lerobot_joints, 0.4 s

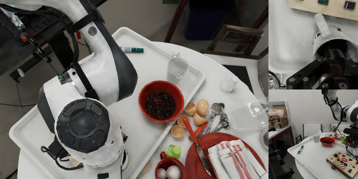R joints -19 57 2 -80 -3 138 -20, 686 -214 85, 0 0 -100, -7 100 0, 6. Camera 782 -222 659, -31 34 -89, 75 66 -1
{"j1.pos": -19.1, "j2.pos": 57.4, "j3.pos": 2.0, "j4.pos": -80.3, "j5.pos": -3.4, "j6.pos": 138.3, "j7.pos": -20.0, "grip.pos": 7}

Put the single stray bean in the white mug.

{"j1.pos": -19.2, "j2.pos": 57.0, "j3.pos": 2.1, "j4.pos": -80.7, "j5.pos": -3.3, "j6.pos": 138.2, "j7.pos": -20.0, "grip.pos": 0}
